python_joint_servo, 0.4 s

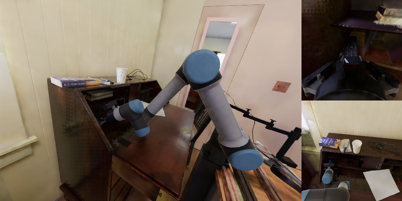R joints -165 -49 109 -204 -90 0, 676 315 44, 78 21 -59, 26 -97 0, 47. Camera 193 678 422, 39 -86 -32, -87 -46 17
arm.servo_j([-2.887, -0.859, 1.903, -3.559, -1.568, -0.006])
arm.gripper.move(0.047)

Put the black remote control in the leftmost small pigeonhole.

arm.servo_j([-2.893, -0.805, 1.808, -3.512, -1.562, -0.011])
arm.gripper.move(0.006)
